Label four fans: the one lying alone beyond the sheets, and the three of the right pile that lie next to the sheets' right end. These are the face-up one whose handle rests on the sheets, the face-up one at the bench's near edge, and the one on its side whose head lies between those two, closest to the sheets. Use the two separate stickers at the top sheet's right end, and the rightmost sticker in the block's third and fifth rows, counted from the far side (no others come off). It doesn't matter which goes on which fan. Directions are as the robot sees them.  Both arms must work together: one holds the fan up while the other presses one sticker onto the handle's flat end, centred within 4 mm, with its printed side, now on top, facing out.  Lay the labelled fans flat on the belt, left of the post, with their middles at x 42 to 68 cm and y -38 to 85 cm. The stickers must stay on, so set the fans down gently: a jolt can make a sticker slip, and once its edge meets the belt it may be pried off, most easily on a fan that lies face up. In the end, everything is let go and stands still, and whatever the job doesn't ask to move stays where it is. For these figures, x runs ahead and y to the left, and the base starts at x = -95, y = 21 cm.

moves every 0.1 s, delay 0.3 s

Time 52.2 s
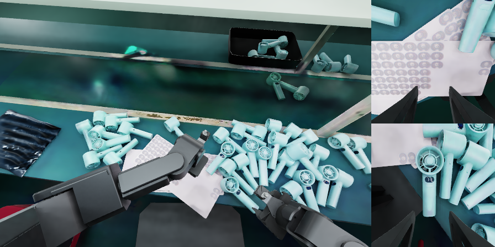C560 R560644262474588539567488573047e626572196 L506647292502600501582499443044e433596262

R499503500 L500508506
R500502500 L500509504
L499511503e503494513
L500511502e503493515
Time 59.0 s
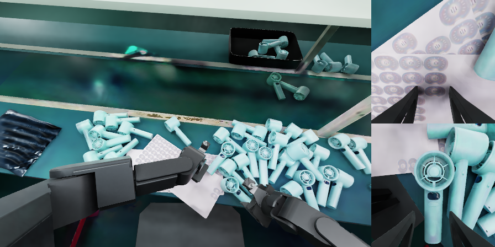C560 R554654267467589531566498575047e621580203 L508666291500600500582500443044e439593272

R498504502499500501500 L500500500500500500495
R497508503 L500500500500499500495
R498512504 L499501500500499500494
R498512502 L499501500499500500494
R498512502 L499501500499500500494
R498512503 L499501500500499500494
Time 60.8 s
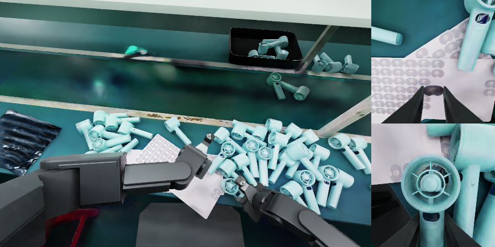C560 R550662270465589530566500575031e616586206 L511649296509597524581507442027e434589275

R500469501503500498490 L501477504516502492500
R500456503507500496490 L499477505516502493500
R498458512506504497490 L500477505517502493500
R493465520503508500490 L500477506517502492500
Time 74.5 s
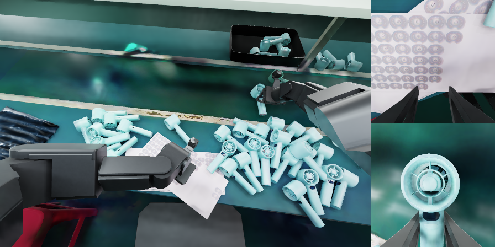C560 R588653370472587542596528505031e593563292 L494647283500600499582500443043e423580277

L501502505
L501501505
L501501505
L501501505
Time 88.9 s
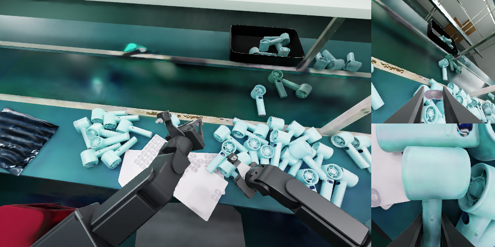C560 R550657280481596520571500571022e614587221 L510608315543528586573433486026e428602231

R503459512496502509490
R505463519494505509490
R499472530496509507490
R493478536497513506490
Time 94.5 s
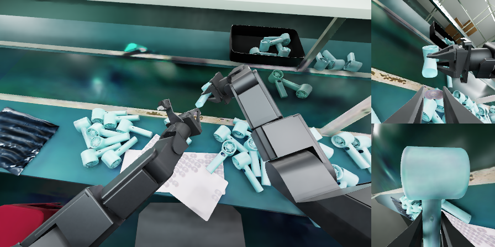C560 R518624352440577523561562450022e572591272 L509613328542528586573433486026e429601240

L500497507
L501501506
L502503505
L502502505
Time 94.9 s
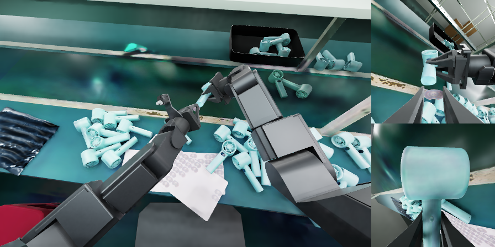C560 R518624352440577523561562450022e572591272 L508611331542528586573433486026e429600242

L502503506
L501502506
L500501503
hold
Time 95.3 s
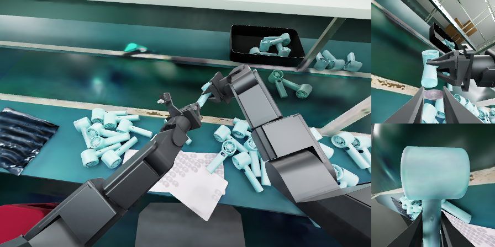C560 R518624352440577523561562451022e572591272 L509612333543528586573433486026e430600244

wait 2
L502501504
L503503507
L503505509
L502505508
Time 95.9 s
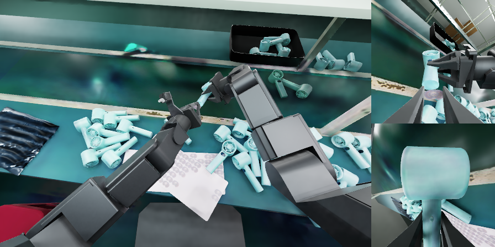C560 R518624352440577524561562451022e572591272 L509613334542528586573433486026e431600245

L501504506
L501503504
L502501504
L501501504
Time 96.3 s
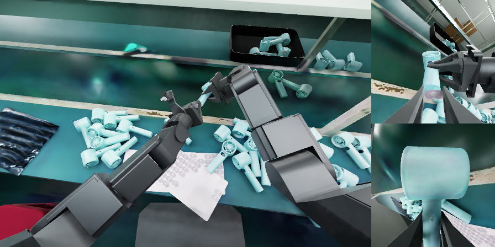C560 R518624352440577524561562451022e572591272 L510614337543528586573433486026e432600247

L501500504
L501500504
L501500504
L501500504
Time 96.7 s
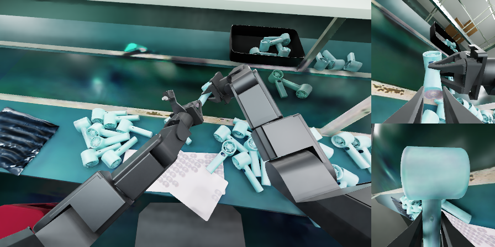C560 R518624352440577524561562451022e572591272 L511615339542528586573433486026e433600248

L501500503
hold
hold
hold
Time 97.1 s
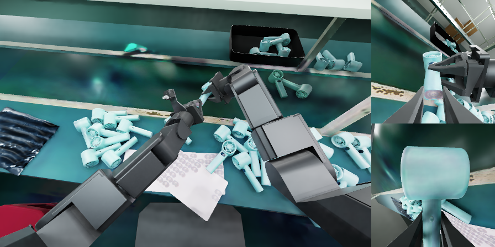C560 R518624352440577524561562451022e572591272 L511616340542528586573433486026e433600248

L500500501500500500540
L500500501500500500540
L499500500499500500528
L499499499500500500508
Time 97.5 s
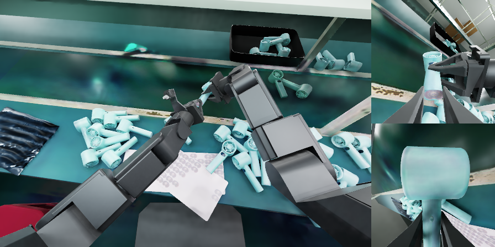C560 R519624353441577524561562451022e572591272 L512615340543528586572433486032e434600249

L499497499
L499498499
L499498499
hold
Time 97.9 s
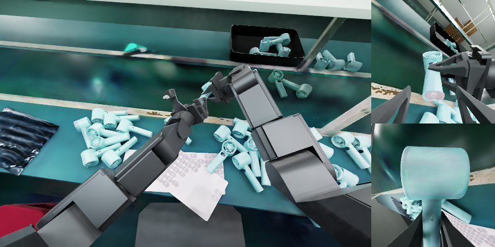C560 R518624352440577524561562451022e573590272 L512616340543528586572432486065e433600248

hold
L497498494
L495497489
R513504504501496494490 L490491479
R526509509503492487490 L484492468
R540514514504491482490 L493500464495505505500
R546518513502492481490 L505506465492509510500
R544520510501492481490 L513505467492511512500
R541519510502492482490 L514505467492512512500
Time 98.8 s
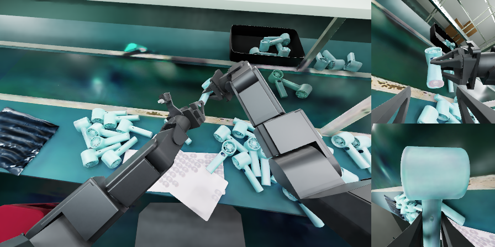C560 R520623354443579523567561458022e574589274 L509613335542528586572432486065e430600244

R542518511502492482490 L512502472493512512495
R544518510502492482490 L511502473493511512495e498495513
R545518511502492482490 L512502472493511512494e501495514
R545517511502492482490 L513505470491511511500
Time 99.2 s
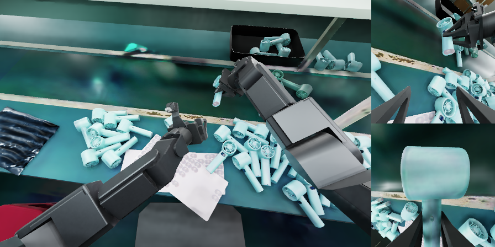C560 R535629360462590522587543474022e583581280 L511620319546551573583445486064e426599245

R545517510502493481490 L514503472493512511500
R546516510502493482490 L512503474493511512500
R545520509501494484490 L512506471492512512500
R546523510501496485490 L514505472492512511500
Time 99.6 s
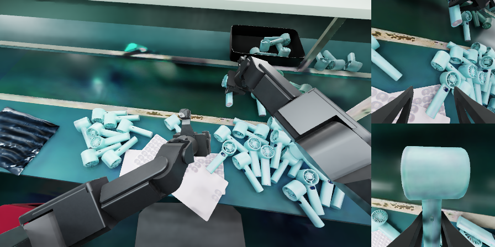C560 R548633365480595523597523490022e587575284 L515625308544569558589459480057e427597251

R541530507499498490490 L513505472492511512495
R537535504498501494490 L517504473493511511495
R526527499497503496490 L515501483496508506500
R510527495496503498490 L511504483495508507500
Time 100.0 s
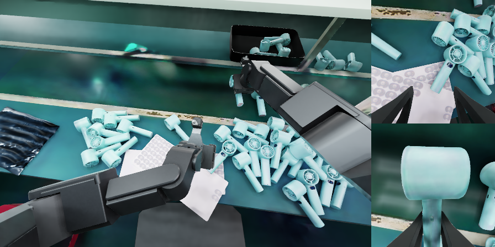C560 R560640370495596527600505503022e588571288 L517630296536584541592474472056e430594261

R498528498 L508510477492509512500e520494517
R498521497 L513510475493512513495e528493521
R503511494497502499490 L515511472491511513495
R506505496 L511512474491511514494
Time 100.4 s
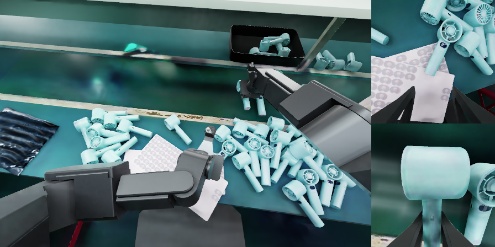C560 R569649371499596528600501502022e586569290 L521631287529592527591482463053e436591269

R505503497 L512512476492511513500
R505503497 L511513477493510513500
R505503497 L509515477493509512500e536487517
R504503497 L506510488496505508500e525486516
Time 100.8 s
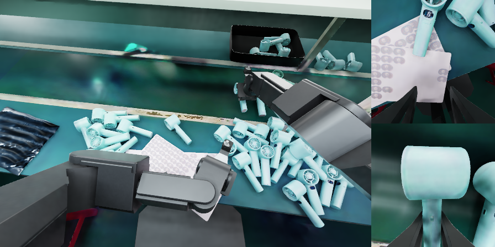C560 R567653371499596527600501502022e582568293 L524635276517598512588491453046e446588276

R502501498 L503511501502503504500
L501516501501501502500
L499518496498501503500
L500517492497501503500e507500499
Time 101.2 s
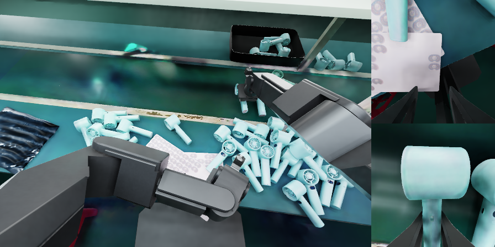C560 R568653371499597526600501501022e582568293 L528640267503600500582498443045e459585282

L501513494e508499500
L502509499
L501508502
L500509500
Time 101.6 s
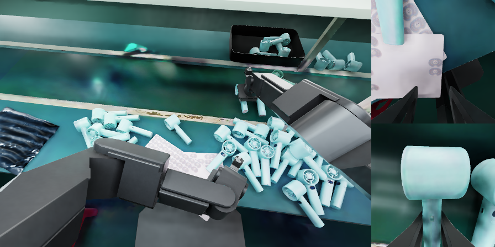C560 R569653371499597526600500501022e582568293 L528646266501600498582498442045e459585281

L500509499
L500509496
L499507494e503500498
L500504495e503499500
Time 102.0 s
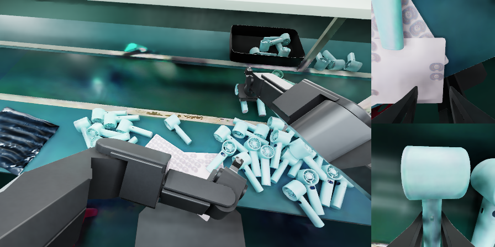C560 R569653371500597526600500501022e582568293 L528648268500600501581500441045e460585281

hold
hold
hold
hold
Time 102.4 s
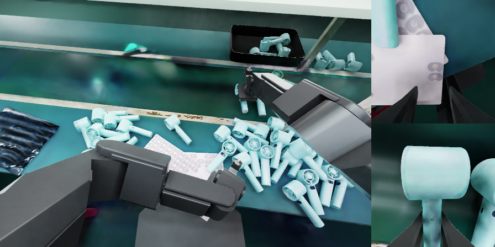C560 R569653371500597526600500501022e582568293 L528650266500600499581499442045e460586280

hold
hold
hold
hold
hold
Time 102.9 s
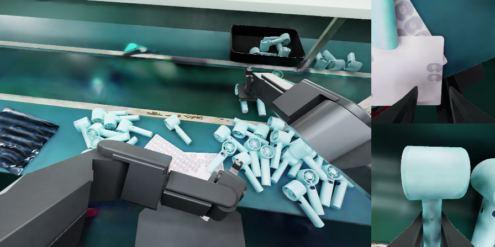C560 R569653371500597526600500501022e582568293 L528650266500600499581499442045e461586280

R500503500 L499507497
R500506500 L498513495500499500500
R501507498 L496513493
R498503501 L496512492
R495498505 L496510495
R496497505 L495511495
R497497504 L495509495
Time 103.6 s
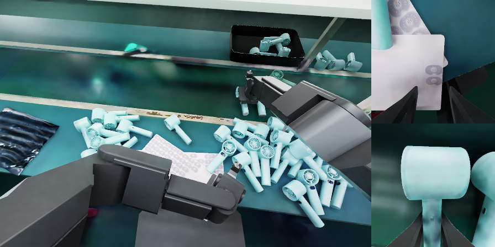C560 R570657369500597525600500500022e581568293 L528654265500600500581500442045e461588278

R497498503 L495508497
R497499504 L496507498
R496500503 L497508497
R496501502 L497507497
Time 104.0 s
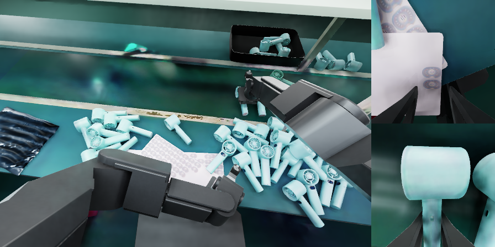C560 R570657369500597525600500500022e579567294 L528657264500600501581500441045e461589276

R496501501 L496506497
R497501500 L495506498
R497501499 L496504497
R497501499 L496503496498498501500
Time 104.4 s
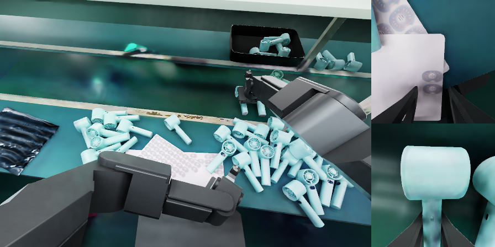C560 R570657370499597526600500501022e577566295 L528659265500600501581500441045e461590275

R497501499 L496502496
R497501498 L496502496
R497501498 L496502497
R497500500 L496502497
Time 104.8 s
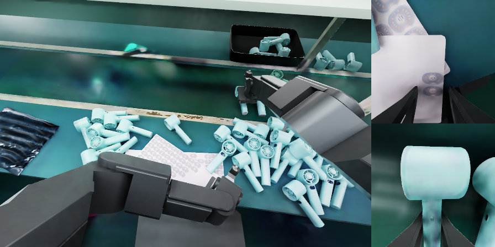C560 R570657371500597526600500500022e576565296 L528660265500600501581501442045e460590275

R497500499 L498501497
R497500499 L498501498
R497500500 L498501498
R498500499 L498500499
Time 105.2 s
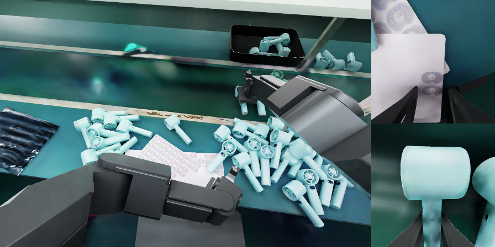C560 R570657371500597526600500500022e576565296 L528660264500600501582500442045e460590274

R498500499 L498500499
R498500499 L498500499
L498500499
hold
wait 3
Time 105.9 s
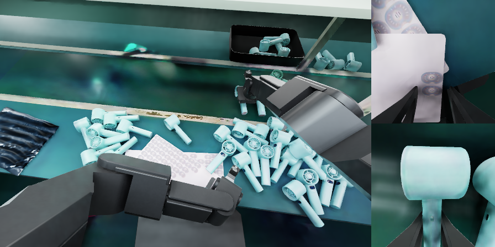C560 R569657371500597526600500500022e576565296 L528660264500600500582500442045e460591274

hold
R502500500
R502500499499500500525 L496499503
R502500499499500500525 L492499505501500501500
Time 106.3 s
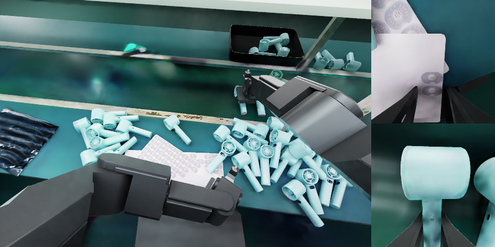C560 R569657371500596526600500501022e576565296 L528660264500600500582500443045e460591274

R502499500500501499522 L492499505501500501495
R502497502500501499505 L494500506501500501495
R500497502 L496499506501500501494
R501496503 L497499505501500501494
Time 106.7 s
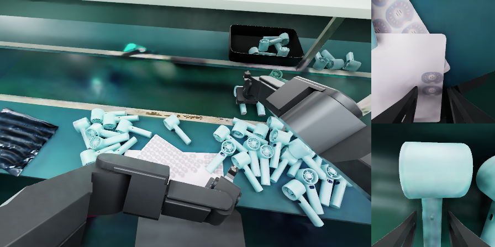C560 R568658370499597525600500501044e575565296 L527660264500600499582499443044e459591274

R502497503 L498499504501501501494
R502497502 L498499504501501501494
R501496503e501498500 L499499504501501500494
R499496503 L499499504502501500494
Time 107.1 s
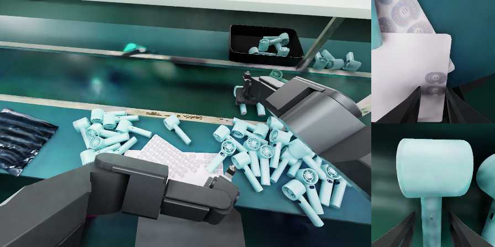C560 R568659370499597525600500501046e575565296 L526660265500600499583500444035e459591274

R494497502501502504500 L499499503501501500494
R499498501 L500499503501501500494
R500499501e500497501 L500499503501501500494
R504502498e500497501 L500499503501501500495
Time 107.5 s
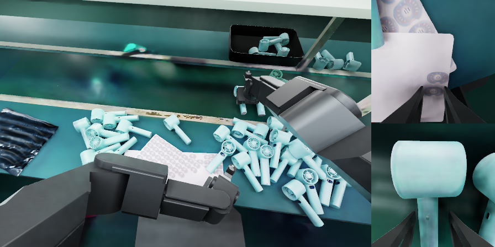C560 R569658370500597525600500500046e575565296 L526660265499600499583500444028e458591274

R509502497499499497500 L500499503501501500495
R505493496 L500499503501501500507
R504484495 L500499503
R499471498503498501500 L500499503
